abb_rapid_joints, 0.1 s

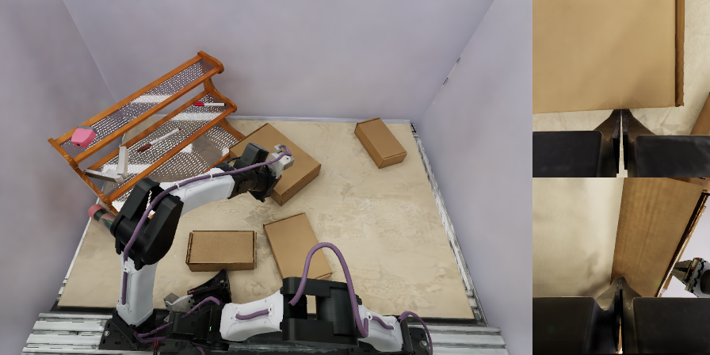R joints 89 130 80 -15 56 -32, 156 124 16, 83 23 -52, 49 17 86, 0. L joints -34 119 83 -14 9 10, 410 -1 42, 42 -49 -76, -75 -67 2, 0. Camera -89 -3 856, 56 1 -83, 3 -100 0
T_ROB_R: MoveAbsJ [89.3,129.7,79.7,-14.6,55.9,-31.8], vmax, fine, tool0;
T_ROB_R: g_MoveTo 0.0;
T_ROB_L: MoveAbsJ [-34.4,118.6,82.7,-14.0,9.3,9.7], vmax, fine, tool0;
T_ROB_L: g_MoveTo 0.0;

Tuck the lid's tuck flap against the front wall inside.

T_ROB_L: MoveAbsJ [-35.7,119.9,85.8,-14.5,7.5,9.0], vmax, fine, tool0;
